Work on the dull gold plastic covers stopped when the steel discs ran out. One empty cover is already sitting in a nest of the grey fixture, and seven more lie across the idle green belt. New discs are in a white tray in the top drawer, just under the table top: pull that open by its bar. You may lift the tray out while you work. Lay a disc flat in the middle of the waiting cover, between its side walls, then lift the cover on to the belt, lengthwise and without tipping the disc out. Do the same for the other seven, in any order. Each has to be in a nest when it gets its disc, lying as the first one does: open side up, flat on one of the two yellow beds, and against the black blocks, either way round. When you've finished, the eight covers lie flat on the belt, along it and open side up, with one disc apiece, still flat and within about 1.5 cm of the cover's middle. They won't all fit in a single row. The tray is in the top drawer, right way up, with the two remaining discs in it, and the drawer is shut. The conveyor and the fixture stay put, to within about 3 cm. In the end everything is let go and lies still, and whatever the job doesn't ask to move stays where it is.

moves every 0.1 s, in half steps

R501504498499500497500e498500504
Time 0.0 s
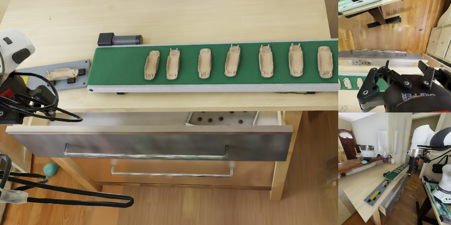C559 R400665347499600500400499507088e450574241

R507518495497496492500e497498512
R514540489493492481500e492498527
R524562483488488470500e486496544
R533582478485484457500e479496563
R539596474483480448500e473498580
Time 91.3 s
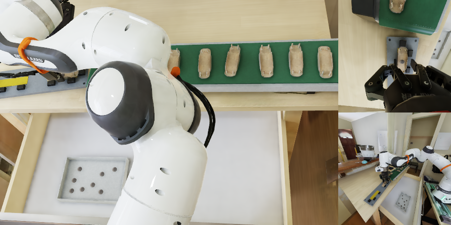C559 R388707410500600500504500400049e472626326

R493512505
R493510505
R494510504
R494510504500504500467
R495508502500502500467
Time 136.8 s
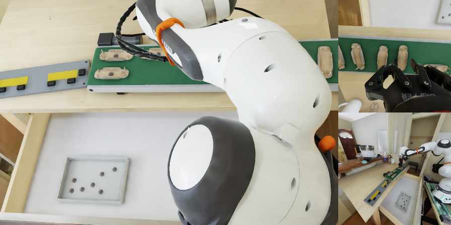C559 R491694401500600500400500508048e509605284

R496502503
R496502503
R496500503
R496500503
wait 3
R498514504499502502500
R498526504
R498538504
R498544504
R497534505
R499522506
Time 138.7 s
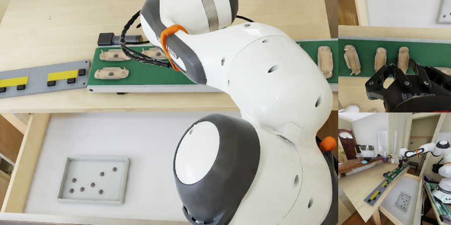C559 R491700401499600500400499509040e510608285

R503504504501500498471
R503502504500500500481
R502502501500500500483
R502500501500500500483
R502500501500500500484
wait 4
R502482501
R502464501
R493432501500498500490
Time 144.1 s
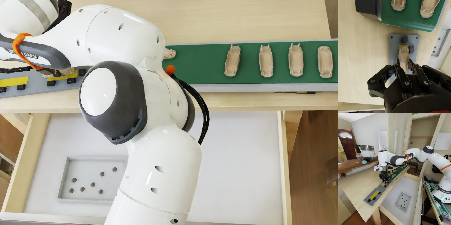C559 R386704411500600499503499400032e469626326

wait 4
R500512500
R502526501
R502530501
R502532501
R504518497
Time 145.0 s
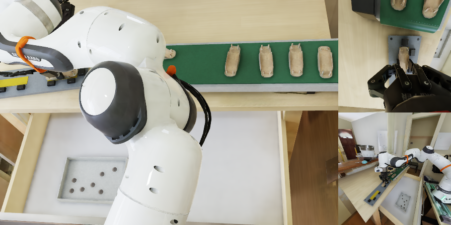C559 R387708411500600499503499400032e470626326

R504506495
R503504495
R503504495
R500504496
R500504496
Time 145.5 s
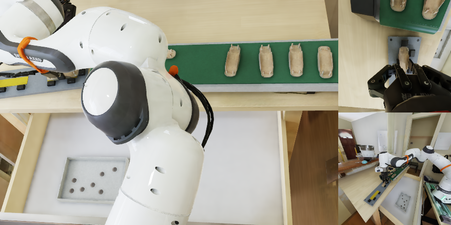C559 R387708411500600500503500400032e471626326

R499504497
R499504497
R499504497
R498504499
hold
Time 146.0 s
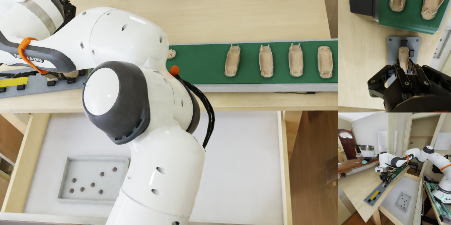C559 R387708411500600500503500400032e471626326

hold
hold
hold
hold
hold
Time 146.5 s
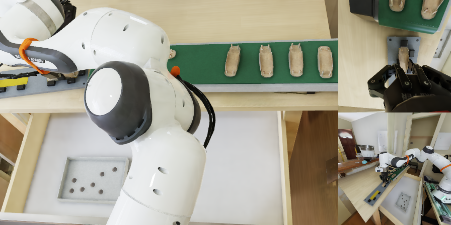C559 R387708411499600500502500400032e471626326

hold
hold
hold
R498502499500500500517
R498502499500500500517
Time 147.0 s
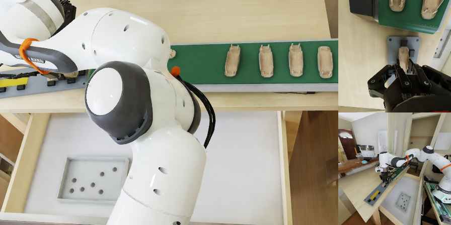C559 R387708411499600500502500400036e471626326

R498502499500500500517
R499500502501500498509
R500492504
R502486505
R502486505
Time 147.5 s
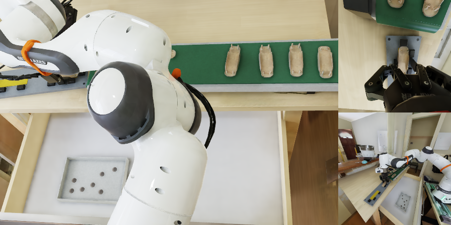C559 R387710410499600499503499400049e472628326

R502488505
R505490504
R505492504
R505494503
R504478502
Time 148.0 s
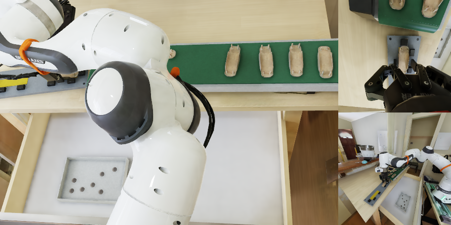C559 R387708411500600501503501400049e471626326

R504460500
R503422488
R503390475
R513402422496502503483
R525426374496504503483
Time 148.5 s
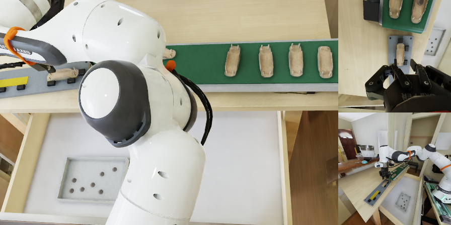C559 R386693408500600502502502400042e473620323

R541476327495504502485
R553516297496504500495
R556558292
R549586295
R543622323499502506500
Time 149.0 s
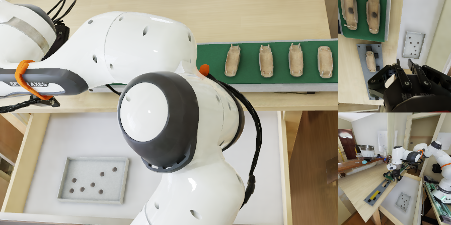C559 R395697376503600499499499400031e490612311

R536646351501502507500
R529666389503500508500
R518676416504500511500
R508680437503498512500
R499680446502498514500
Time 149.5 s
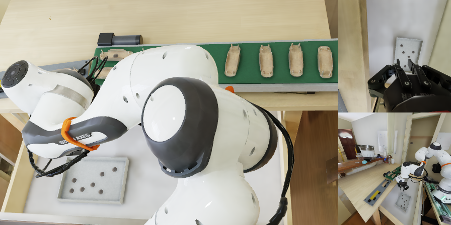C559 R405730359506600500498500400031e498616308

R487664458500498513500
R475648464499498515500
R465608472499500515500
R459574483499500515500
R457536493499500515500
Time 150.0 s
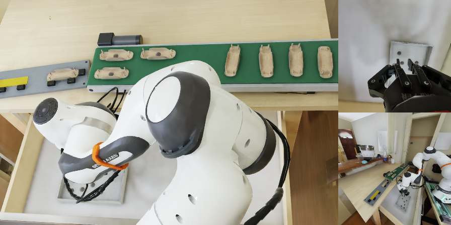C559 R408755354506600500499500400031e497626314

R457512497499500515500
R457500497500500513500
R458498495500500513500
R460498492500498513500
R460498492500498513500
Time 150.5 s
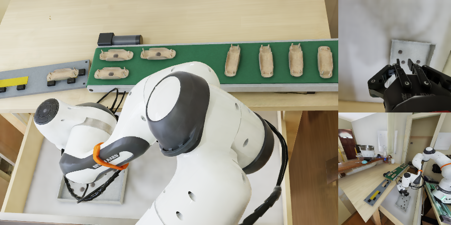C559 R406756355504600500499500400031e497628315

R467514491499500511500
R477528491498500508500
R487538494
R492544498
R493532501
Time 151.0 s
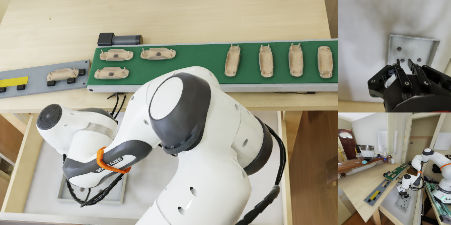C559 R404761353501600500499500400031e497632317

R494518504
R494508504
R496502505
R496500503
hold
hold
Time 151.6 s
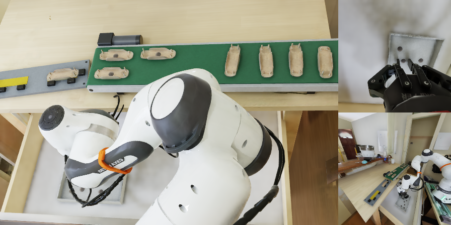C559 R403762354500600500499500400031e496634317

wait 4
R500502500
R500504500
R500506500
R500508500
R500508500
R500508500
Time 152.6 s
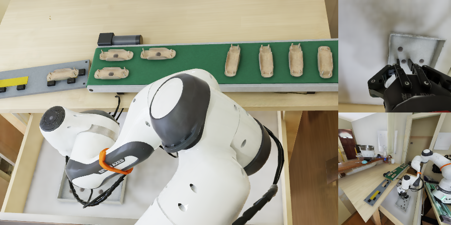C559 R403763354500600500499500400031e496634318

R498506499
R498506499
R498506499
R498506499
R498506499
R498506499
R498506499500500500475
R498506499500500500475
R501504498500500500477
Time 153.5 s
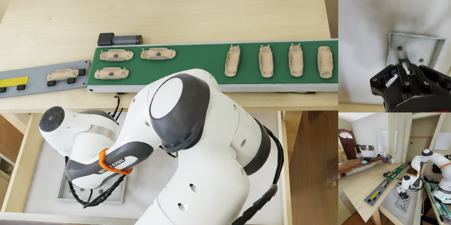C559 R403763354500600500499500400017e496634318

R504502497500500500487
R505502498500500500492
R505502498500500500492
R505502498500500500492
R505502498
R505502498
R505502498
R505502498
R504484497
R504466497
R504416497
R504368497
R503324495499512497490
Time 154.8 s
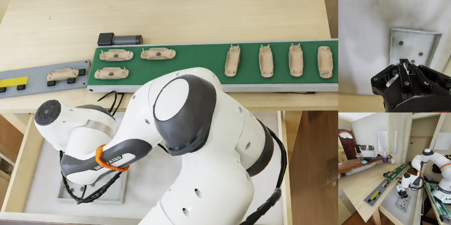C559 R399754356496600501496501400014e498631315

R510302494497522492490
R511306496496550489490
R509318500495576487490
R507344503495596487490
R505364507495608487490
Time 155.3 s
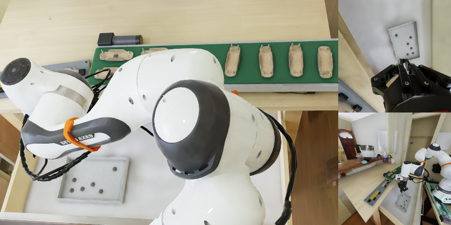C559 R395721360493600501456498410014e499617307

R506378516494614486490
R505386522494616486490
R502386541493616488490
R497386556494616486490
R490396591494602486490
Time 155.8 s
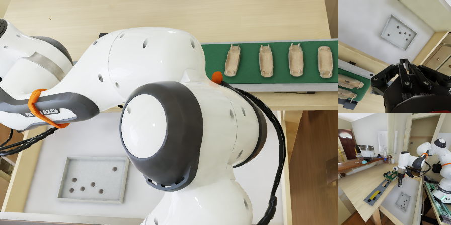C559 R393702370494600502406494465014e492606304

R481406617494590486490
R478432643495560487490
R478452658494534488490
R478478652494516490490
R476496642490508493490
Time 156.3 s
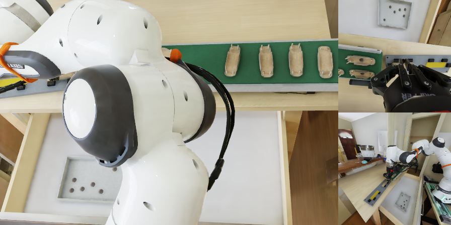C559 R389694400499600506400499499014e475606313

R478528596488500497490
R481556558487496498490
R490560522487492500490
R496550500489492499490
R496522494491492500490
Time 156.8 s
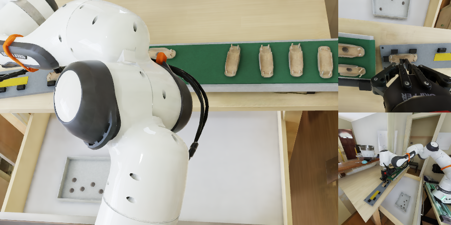C559 R387705411500600503400500502014e467616322

R497500492494492499490
R495486491496492500490
R495480491496492500490
R495482491496492500490
R496482489496492500490
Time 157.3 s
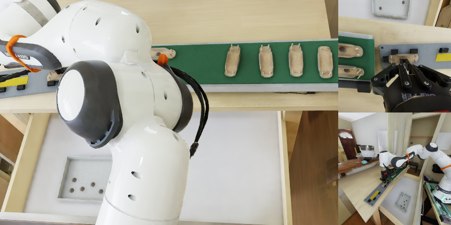C559 R387706412499600502400499501014e467617323

R497484488496492500490
R498486486495494497490
R500490487495498497490
R503494490
R503496495
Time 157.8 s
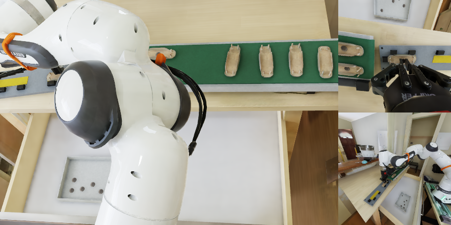C559 R386704411500600500400500498014e466617323

R504498497
R504498500
hold
hold
hold
hold
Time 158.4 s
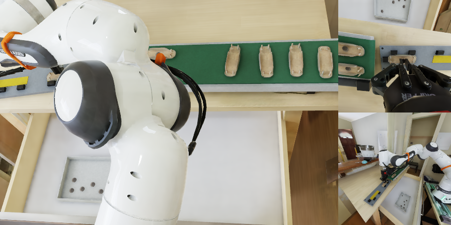C559 R387703411500600500400500499014e466616323

hold
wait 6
R498510499502498501490
R497520501502496501490
R497526501
R497528501
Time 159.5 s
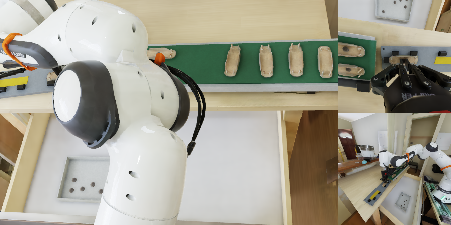C559 R388705410501600499400501498014e466617323

R495522502
R491516505
R490512506502498505490
R490510506502498505490
R490510506502498505490
R490510506502498505490
R490510506
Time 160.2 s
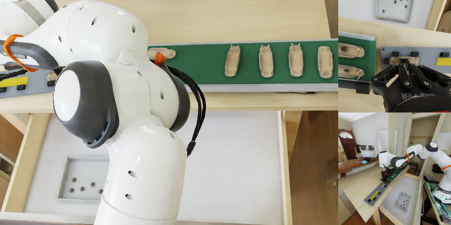C559 R388707410501600499400501498014e466617323

R492510503
R495508502
R498504504
hold
hold
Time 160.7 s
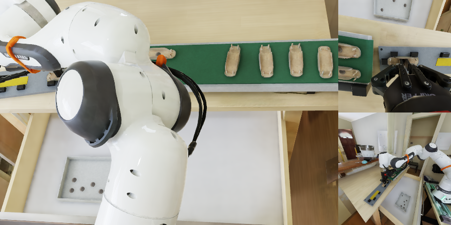C559 R387708410500600499400500497014e466618323

hold
hold
hold
hold
hold
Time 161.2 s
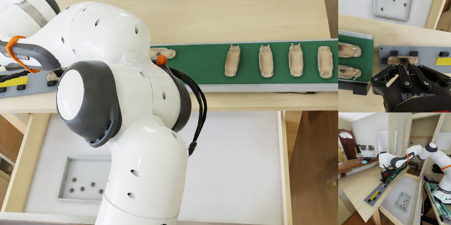C559 R387708411500600500400500497014e466618323

hold
hold
R499502497500500500514
R501502498500500500509
R501502498500500500509
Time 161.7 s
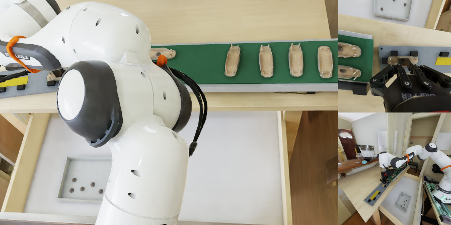C559 R387708411499600500400499497023e466618323

hold
hold
hold
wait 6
R501482498
R503466499
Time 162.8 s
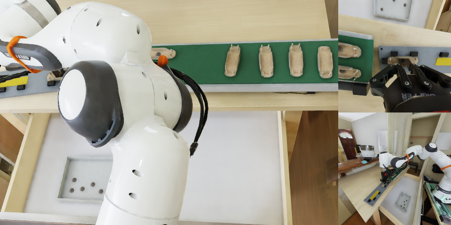C559 R386707411499600500400499497022e467618323

R503458499501498498500
R505454498499494497500
R509464495500466496500
R511472496499438493500
R512482497499410493500
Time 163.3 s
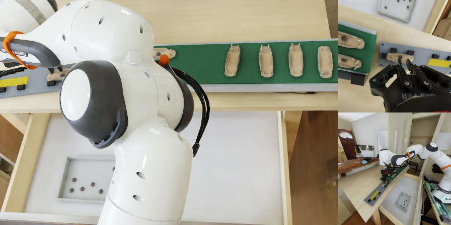C559 R386702411498600501402498478022e468617323

R513488500499394493500
R509494500498386495500
R506500501497382496500
R504504502496380498526
R504506502496378500526
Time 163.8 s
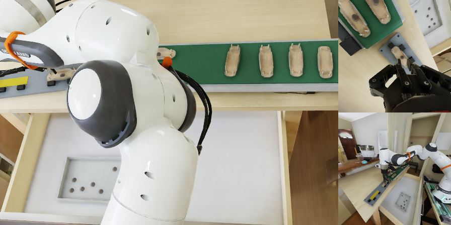C559 R387700411500600502443502418030e469619323

R504506502496386500523
R504504502496392500514
R502504501496416498505
R501502503496436498500
R501502503496462498500
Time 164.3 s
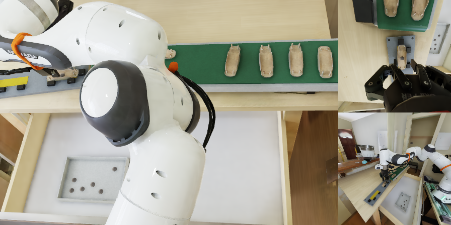C559 R387701410499600502496502400049e471622324

R501500503496478498500
R501500503496490498500
R503498504496494498500
R503498504
R503500504
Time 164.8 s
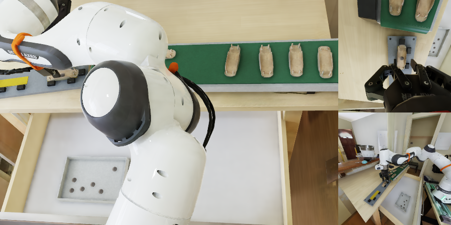C559 R387701410500600501502501400049e471623324

R500500504
R498500504
R496500503
R495500502
R496500500
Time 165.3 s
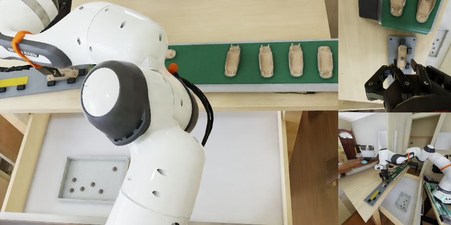C559 R387701411500600500503500400049e471624325

hold
hold
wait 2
R502516501
R502530501500502500500
R503542499
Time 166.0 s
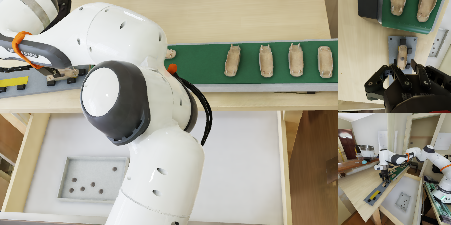C559 R387703411500600500503500400049e471625325

R500548500
R496536500
R493522501
R490510502
R491504505505504503500
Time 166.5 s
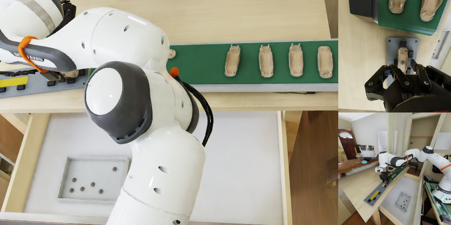C559 R388708410501600498503498400049e471627326

R491502505505504503500
R491502505505504503500
R495502502504504502467
R498504499503502499467
R502502496503502499470
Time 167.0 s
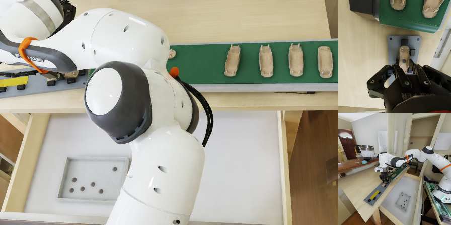C559 R387708411499600499503499400034e471627326

R502500496501502498480
R504500497501500498483
R506500496501500498483
R506500496501500498483
R506498496
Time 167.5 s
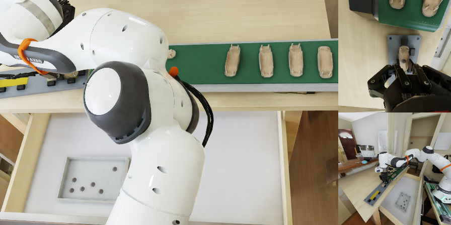C559 R386708411500600500502500400032e471627326

R505498498
R505500498
R503500499
R500482500
R496464503
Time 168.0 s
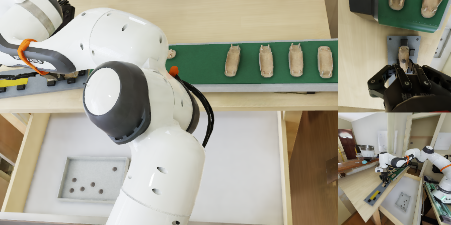C559 R387708411500600501502501400032e471625326

R504416502
R509370500
R548362488496502500490
R587374480496504500490
R635418469493504501490
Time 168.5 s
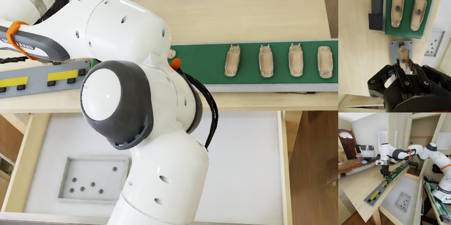C559 R394689411501600503498503400032e475618321

R666460460492504503490
R682488450492504503490
R682498445494502504490
R673496445495502506490
R664490450498502508490
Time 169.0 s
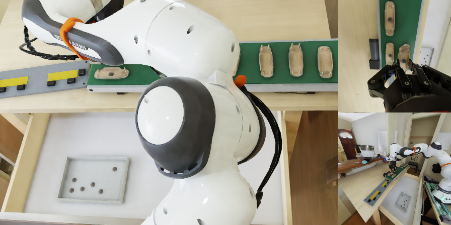C559 R431689404503600500490500400032e497614307

R657490455501502507490
R652490460501500507490
R614512470501498507490
R579534483504496506490
R531538495504494506490
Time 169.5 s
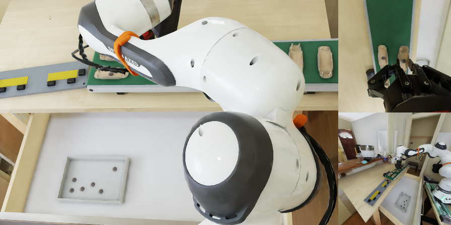C559 R457693397502600498485498401032e510613292

R503536508505492507490
R488516516505492507490
R485498522505492507490
R486486524505494507490
R488482525506494505490
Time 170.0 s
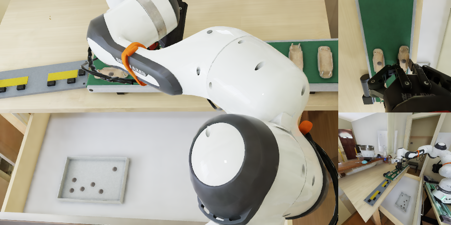C559 R459700394502600497486498401032e512614291

R488482525506494505490
R488482525506494505490
R490488522504494506490
R491496518502496505490
R496504513
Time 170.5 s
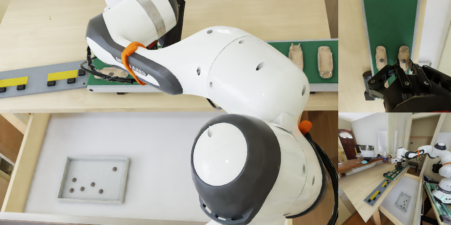C559 R458699396501600500488500401032e512615291

R499510511
R500508509
R500506509
R500504509
R503502508
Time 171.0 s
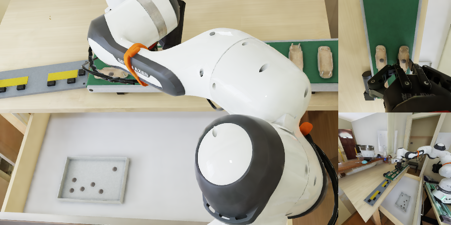C559 R457700397500600500488500401032e513616292

R503502508
R503502508
R503502508
R501500507
R500500504
hold
